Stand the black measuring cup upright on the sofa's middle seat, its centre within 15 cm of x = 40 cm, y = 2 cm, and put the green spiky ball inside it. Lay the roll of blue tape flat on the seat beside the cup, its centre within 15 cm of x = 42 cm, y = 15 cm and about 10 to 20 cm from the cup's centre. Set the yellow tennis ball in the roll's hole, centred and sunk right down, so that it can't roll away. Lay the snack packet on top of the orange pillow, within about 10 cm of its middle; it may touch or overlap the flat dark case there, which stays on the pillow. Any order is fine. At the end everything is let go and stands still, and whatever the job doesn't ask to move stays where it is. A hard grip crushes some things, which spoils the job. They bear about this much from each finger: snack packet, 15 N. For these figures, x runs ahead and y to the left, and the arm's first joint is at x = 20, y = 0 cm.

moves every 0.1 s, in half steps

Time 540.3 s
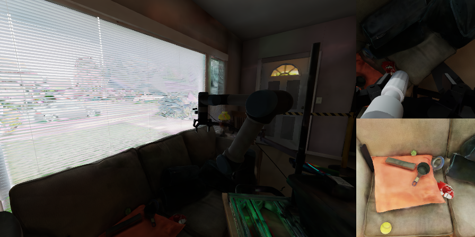C509 R545572522499600499599501513085

R492502502
R471508507
R437520513500496500500
R400534515
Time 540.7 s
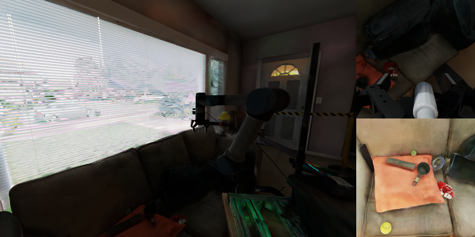C509 R538574524499600500599501514085

R366552506500492500500
R336570491500492500500
R311592465498490501500
R293612433498490501500
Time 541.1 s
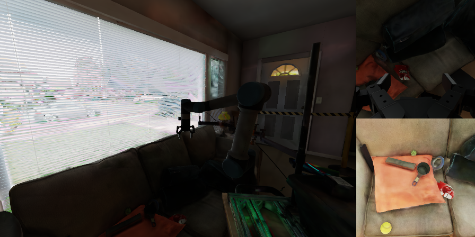C509 R507587521499600499598501520085

R287634395498490501500
R291652356500490500500
R310666321498490501500
R388610376498494501500
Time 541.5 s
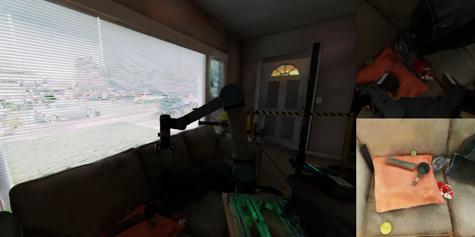C509 R470614496498600499597502526085

R409614363498494501500
R416630338500494500500
R407674277500492500500
R442658294499492498500
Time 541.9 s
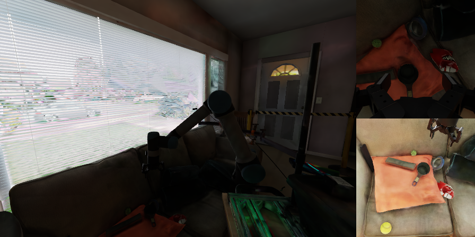C509 R455638464497600498595503530085

R468636324497494499500
R487604364
R499566416500498500500
R503530461
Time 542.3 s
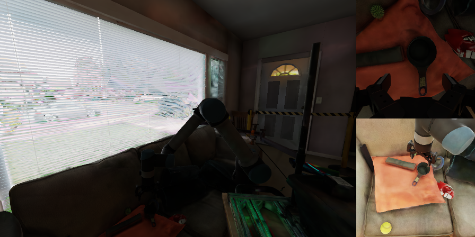C509 R451655442497600498595504532085

R501510491
R502504499
R504506499
R506506498
R504506499
R504504499
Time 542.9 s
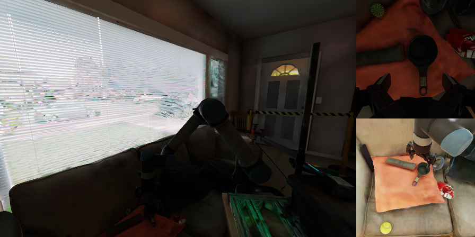C509 R451656441497600498595504532085

R504504499
hold
hold
hold
R495510504499500498460
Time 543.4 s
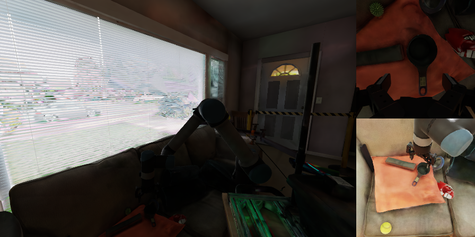C509 R452656441497600498595503532084

R488520508501498497460
R482526510501498497460
R483526512503498497462
R482526510501500497477
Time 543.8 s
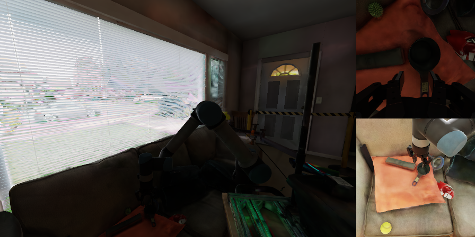C509 R449661442499600499594501533036

R481526512503500497488
R481524512
R483518512
R488518508500498500500
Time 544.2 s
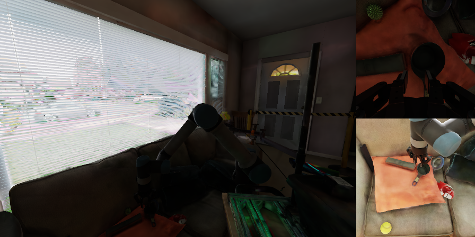C509 R447665444501600500594499534030

R490518507
R492518507502500499500
R492516507
R492514507
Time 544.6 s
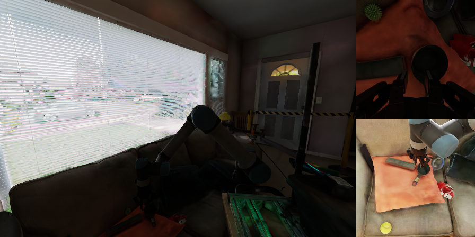C509 R446669444501600501594498534030

R491514505
R491512505
R491510505500498500500
R494508506
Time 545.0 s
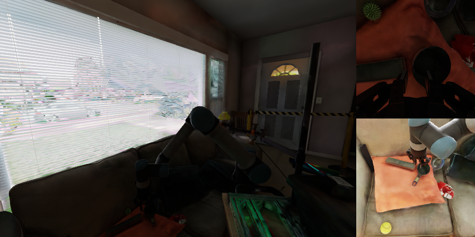C509 R445671445502600501594498534030

R494508506
R494508506
R493506504
R493506504
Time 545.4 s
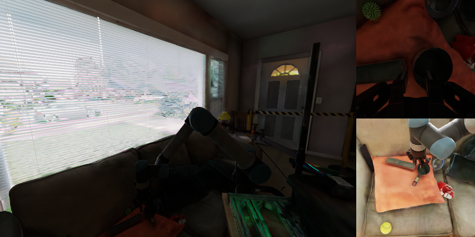C509 R445673445502600501594498535030

R494504506
R494504506
R494502506
R495504504
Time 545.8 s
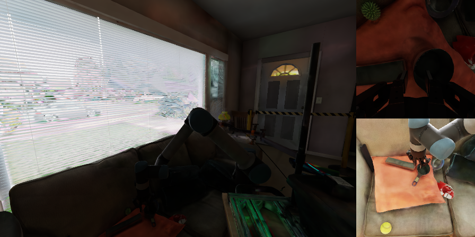C509 R444674445502600501594498535030

R495504504
R493504504502500499500
R493504504
R495504504
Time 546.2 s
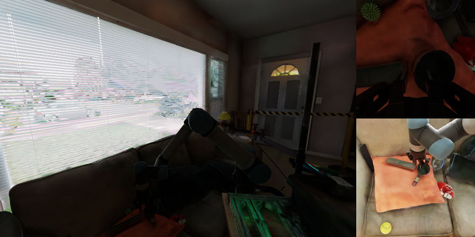C509 R444675446502600502594497535030

R497504503
R495504504
R495504504
R495502504
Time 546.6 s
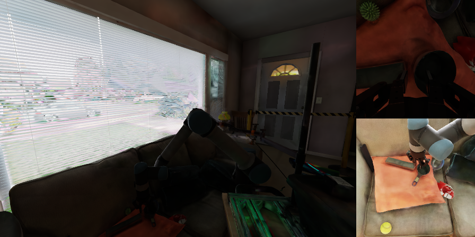C509 R444676446503600502594497535030

R495500504
R495498504
R495498504
hold
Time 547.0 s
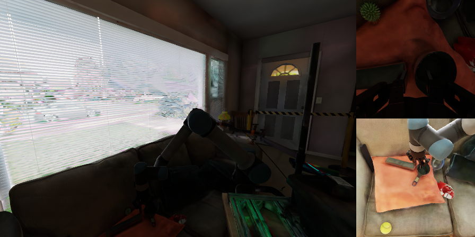C509 R444676446502600502594497535030

hold
hold
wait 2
R500500500500500500470
R500500500500500500470
